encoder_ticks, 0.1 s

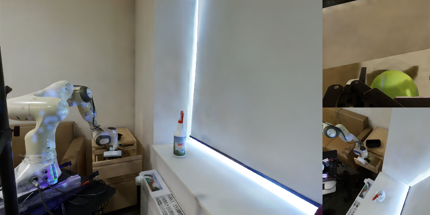R joints 32 71 -16 -96 59 162 -70, 577 113 -167, 6 4 -100, -61 79 -1, 89. Camera -383 -814 522, 89 44 -13, 45 -89 2
2411,2852,1865,956,2724,3886,1257,89

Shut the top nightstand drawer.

2416,2833,1862,936,2723,3880,1259,90
